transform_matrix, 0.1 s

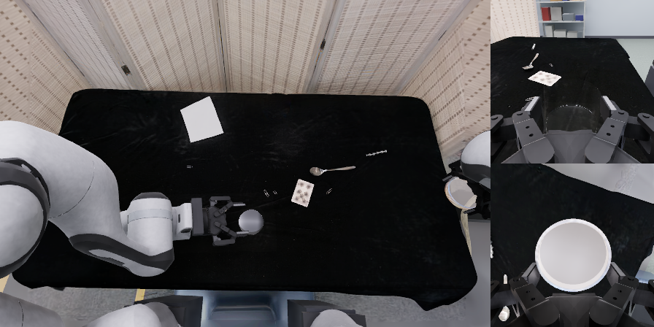R 358 -542 205, 0 0 -100, -95 -31 0, 82. L 301 12 89, 16 -94 -31, -99 -17 -1, 70. Camera 133 -9 861, 41 2 -91, 4 -100 -1
right matrix: 0.315 -0.949 -0.003 0.358 -0.949 -0.315 0.000 -0.542 -0.001 0.003 -1.000 0.205; gripper: 0.082
left matrix: 0.038 -0.986 0.162 0.301 -0.307 -0.166 -0.937 0.012 0.951 -0.014 -0.309 0.089; gripper: 0.070

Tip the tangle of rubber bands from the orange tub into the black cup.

right gripper: 0.042
left matrix: 0.048 -0.990 0.132 0.286 -0.341 -0.140 -0.930 0.021 0.939 0.000 -0.344 0.134; gripper: 0.033
